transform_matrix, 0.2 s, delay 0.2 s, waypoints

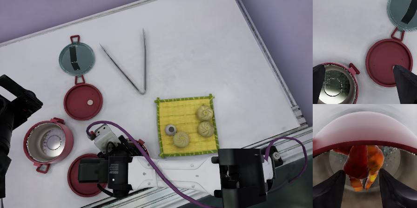R 167 105 52, 33 10 -94, 32 -95 1, 39. L 392 292 263, 81 16 -57, 26 -96 9, 82. Camera 156 -4 755, 22 -8 -97, -34 -94 0
right matrix: 0.890 0.319 0.326 0.167 0.305 -0.948 0.096 0.105 0.340 0.014 -0.940 0.052; gripper: 0.039
left matrix: 0.529 0.256 0.809 0.392 0.219 -0.962 0.162 0.292 0.820 0.091 -0.565 0.263; gripper: 0.082

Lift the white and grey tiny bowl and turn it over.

right matrix: 0.888 0.323 0.328 0.168 0.306 -0.946 0.103 0.106 0.344 0.009 -0.939 0.058
left matrix: 0.532 0.260 0.806 0.392 0.217 -0.962 0.167 0.292 0.819 0.086 -0.568 0.264
